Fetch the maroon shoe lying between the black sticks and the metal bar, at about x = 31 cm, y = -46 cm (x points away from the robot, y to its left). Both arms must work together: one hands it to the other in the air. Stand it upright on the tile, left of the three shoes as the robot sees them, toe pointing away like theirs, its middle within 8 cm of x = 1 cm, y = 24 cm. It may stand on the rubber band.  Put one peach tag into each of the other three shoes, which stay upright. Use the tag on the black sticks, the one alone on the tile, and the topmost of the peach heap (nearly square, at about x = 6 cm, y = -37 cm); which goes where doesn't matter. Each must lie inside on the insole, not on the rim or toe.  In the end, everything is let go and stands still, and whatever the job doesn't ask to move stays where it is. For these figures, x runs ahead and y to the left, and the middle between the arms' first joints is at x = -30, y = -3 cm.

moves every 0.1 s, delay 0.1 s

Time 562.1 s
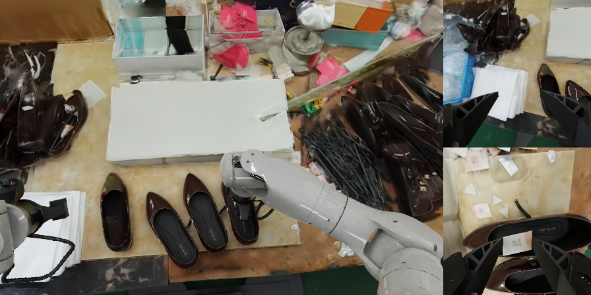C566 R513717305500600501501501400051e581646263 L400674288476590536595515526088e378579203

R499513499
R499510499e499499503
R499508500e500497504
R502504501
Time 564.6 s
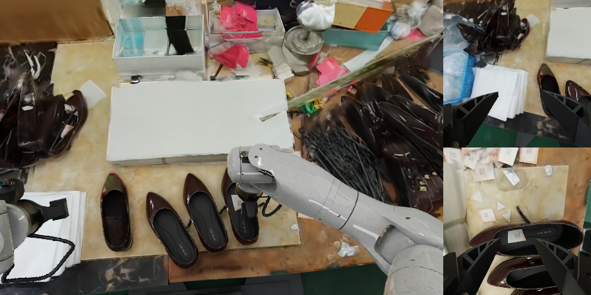C566 R518710306500600501509501400061e587640266 L400674288476590536595515526088e378579203

R517497504500483500500e517478508
R520498505501482499500
R520499503500481500500
R520499504500481500500
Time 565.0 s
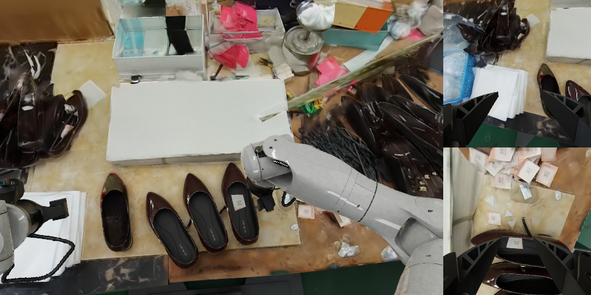C566 R525709308499600500536500407061e593633267 L400674288476590536595515526088e378579203

R522500505501482500500e515479503
R522500505501482500500e515477504
R526500505500482498500
R523501505500482499500
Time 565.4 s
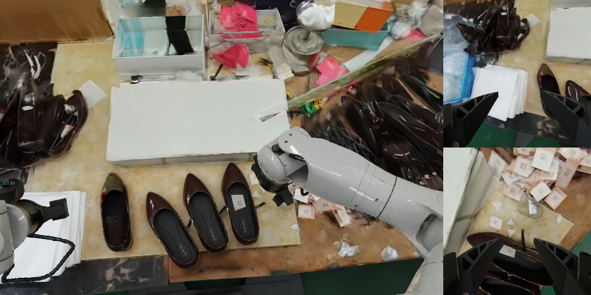C566 R533709310499600500560501420061e599626267 L400674288476590536595515526088e378579203

R522501505500482500500
R522501505500482500500
R522501505500483499500e509484500
R522502505500483499500e509484500
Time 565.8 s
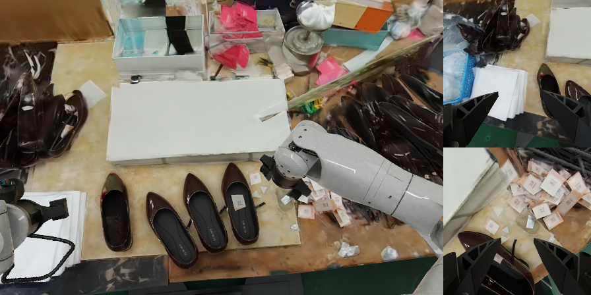C566 R541710312499600500580501440061e602622266 L400674288476590536595515526088e378579203

R524503505500482500500
R526503505501482500500
R527504505501482499500
R527504505500482499500
